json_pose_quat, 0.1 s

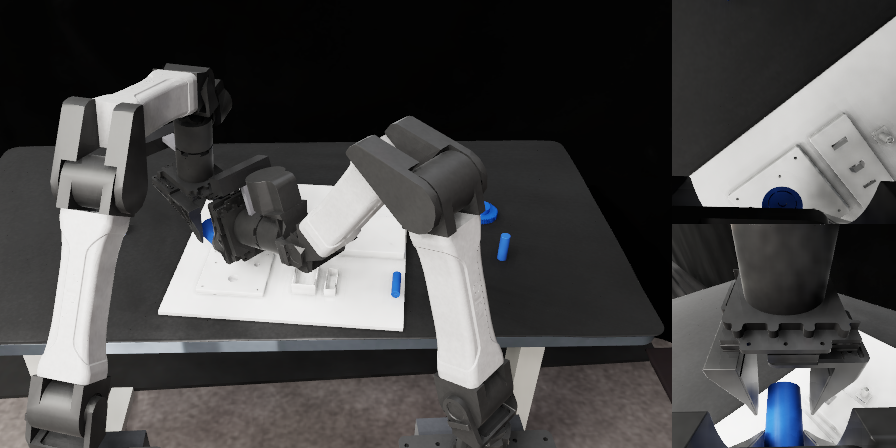R 373 91 74, 71 63 -31, 67 -75 1, 29. L 399 111 83, 8 9 -99, 67 -75 -1, 50. Camera -542 -43 776, 81 -4 -59, -5 -100 0
{"right": {"position": [0.373, 0.091, 0.074], "rotation": [0.206, -0.756, -0.290, -0.549], "gripper": 0.029}, "left": {"position": [0.399, 0.111, 0.083], "rotation": [0.027, -0.933, -0.356, -0.055], "gripper": 0.050}}

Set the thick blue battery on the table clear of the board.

{"right": {"gripper": 0.000}, "left": {"position": [0.397, 0.112, 0.078], "rotation": [0.022, -0.933, -0.355, -0.058]}}
